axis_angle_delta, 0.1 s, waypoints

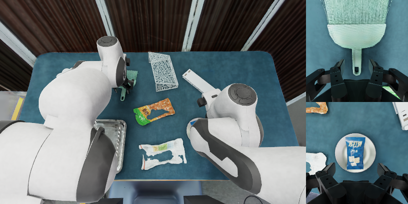R 386 -244 118, -1 -1 -100, 29 -96 1, 85. L 604 138 38, -10 1 -99, -12 -99 0, 50. Camera 216 -15 849, 36 0 -93, -3 -100 -1

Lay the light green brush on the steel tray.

right position: 0.0 0.0 0.0; rotation: 0.54 -0.12 -0.83 0.4; gripper: 8.5
left position: 0.7 -0.1 -1.2; rotation: -0.37 -0.83 0.41 0.3; gripper: 5.0
